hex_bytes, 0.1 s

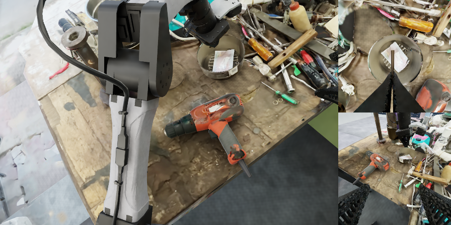R 215 493 321, -77 47 43, 50 1 87, 94. L 0 574 521, 20 97 14, 64 -2 -77, 4. Camera 677, -19 86 48, 98 22 0

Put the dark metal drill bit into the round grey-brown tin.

80080080080080080000081880A839818818808FFF
